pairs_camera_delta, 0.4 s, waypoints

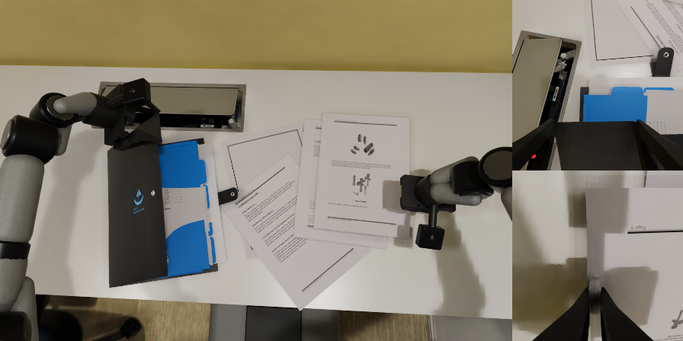R 344 72 757, 3 31 95, -99 -12 7, 8. L -208 -92 698, 66 14 74, 14 94 -30, 65. Camera 801, -5 -30 -95

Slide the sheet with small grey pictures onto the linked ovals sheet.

R: position x=+2 y=-3 z=-2 rotation rx=+0.6 ry=+0.5 rz=-0.1 grip=-8 | L: position x=+0 y=+0 z=+0 rotation rx=+0.0 ry=+0.0 rz=-0.1 grip=-11
